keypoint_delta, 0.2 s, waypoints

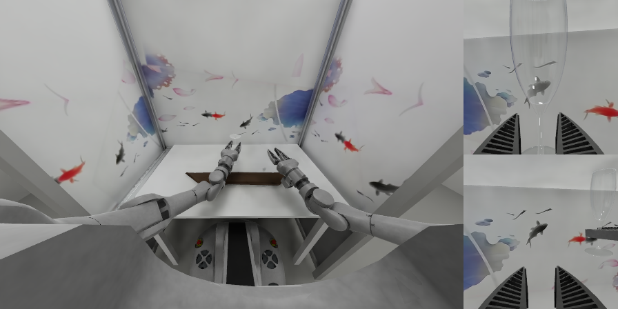R 232 397 630, -30 -11 95, -95 0 -30, 38. L 24 420 765, 29 -10 95, -96 0 29, 51. Base. Camera 577, 0 55 83, 100 1 0

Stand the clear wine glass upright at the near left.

R500500500504500502496500499 L500499500509499498492499503 B500500500
